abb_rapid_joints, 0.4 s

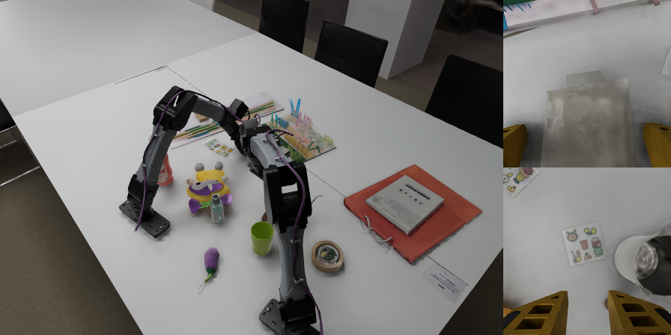R joints 53 117 104 -63 21 57, 315 11 146, 42 -4 -91, -11 -99 -1, 26. L joints -1 129 88 -21 17 26, 518 256 14, 45 -30 -84, -52 -85 2, 86. Camera -357 -445 956, 57 45 -69, 62 -78 0
T_ROB_R: MoveAbsJ [52.7,117.1,104.0,-63.3,20.6,56.9], vmax, fine, tool0;
T_ROB_R: g_MoveTo 26.5;
T_ROB_L: MoveAbsJ [-1.0,128.8,87.8,-20.8,16.8,26.2], vmax, fine, tool0;
T_ROB_L: g_MoveTo 86.0;

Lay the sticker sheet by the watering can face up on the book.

T_ROB_R: MoveAbsJ [53.4,123.0,108.6,-64.1,23.0,63.0], vmax, fine, tool0;
T_ROB_R: g_MoveTo 25.4;
T_ROB_L: MoveAbsJ [0.4,124.6,95.6,-38.0,12.9,44.7], vmax, fine, tool0;
T_ROB_L: g_MoveTo 85.5;
